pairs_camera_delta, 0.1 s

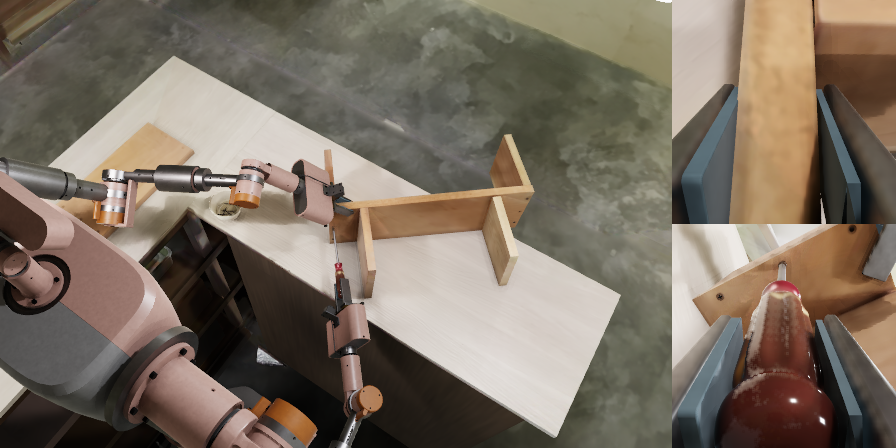R 14 152 1375, -10 -87 49, 43 -48 -76, 22. L 27 -41 1392, 70 28 65, 10 87 -48, 21. Camera 1362, 0 -49 -87

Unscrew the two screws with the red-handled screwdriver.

R: position x=+0 y=-1 z=+0 rotation rx=+3.0 ry=+22.6 rz=-12.6 grip=-22 | L: position x=+0 y=+2 z=-1 rotation rx=-0.2 ry=+0.1 rz=-0.1 grip=-21
